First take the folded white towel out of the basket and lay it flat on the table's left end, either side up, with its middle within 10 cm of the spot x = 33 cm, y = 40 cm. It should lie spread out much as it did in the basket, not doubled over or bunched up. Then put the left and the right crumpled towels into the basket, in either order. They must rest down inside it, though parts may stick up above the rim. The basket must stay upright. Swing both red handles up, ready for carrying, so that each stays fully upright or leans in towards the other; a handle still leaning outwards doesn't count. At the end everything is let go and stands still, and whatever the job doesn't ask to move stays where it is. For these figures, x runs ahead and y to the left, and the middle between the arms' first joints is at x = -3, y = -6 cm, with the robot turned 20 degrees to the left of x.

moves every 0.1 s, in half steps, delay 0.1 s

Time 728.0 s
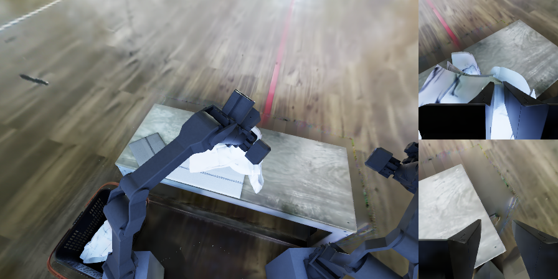C551 R641645331538583540573500431035 L530632358555568548563503423007

L355490526494480515493
L352494520492480515493
L350496516490480515493
L351498512490480515493
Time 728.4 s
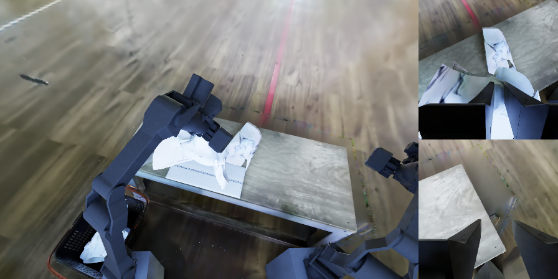C551 R641645331538583540573500431035 L504631363542576550572506430007

L352498506492478513493
L354502502492478511493
L354508492493476509493
L355510484493476507493
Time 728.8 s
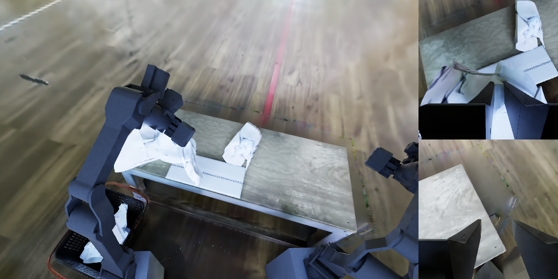C551 R641645331538583540573500431035 L470632364525584548582508443007

L356512476495476505493
L357516470495474505493
L361522469495474505493
L367528469495474505493
